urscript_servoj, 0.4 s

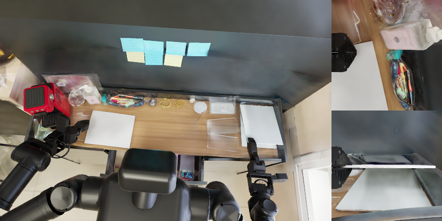R joints 62 -24 -36 -117 -130 14 10, 304 -476 87, 96 3 -27, -27 0 -96, 2. L joints 72 56 47 -132 60 29 -4, 335 374 63, 63 -23 -74, -32 -95 2, 0. Camera 19 -48 1214, 34 1 -94, 8 -100 2
servoj([1.0834, -0.4212, -0.6222, -2.0432, -2.2700, 0.2416, 0.1831]) # right
rq_move(249) # right
servoj([1.2506, 0.9749, 0.8185, -2.2977, 1.0466, 0.5112, -0.0699]) # left
rq_move(255) # left

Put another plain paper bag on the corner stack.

servoj([1.0712, -0.4530, -0.6206, -2.0455, -2.2882, 0.2156, 0.0855]) # right
rq_move(220) # right
servoj([1.2186, 0.9787, 0.8020, -2.2757, 1.1074, 0.5481, 0.0243]) # left
